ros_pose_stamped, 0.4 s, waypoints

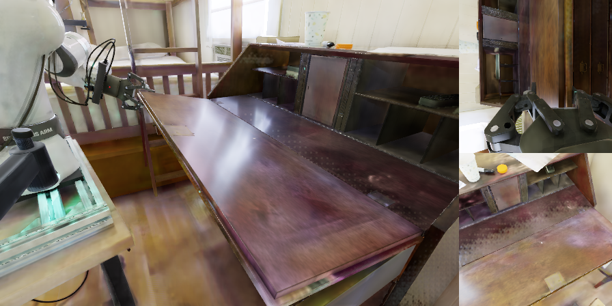R 367 185 71, 78 -52 -35, -37 8 -93, 56. Camera 35 -673 296, 57 67 -47, 76 -65 0
pose: {position: {x: 0.3670, y: 0.1851, z: 0.0708}, orientation: {x: -0.437, y: 0.698, z: -0.518, w: 0.234}}
gripper: {position: 0.0558}

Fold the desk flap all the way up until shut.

pose: {position: {x: 0.4041, y: 0.1747, z: 0.1728}, orientation: {x: -0.456, y: 0.712, z: -0.490, w: 0.210}}
gripper: {position: 0.0492}
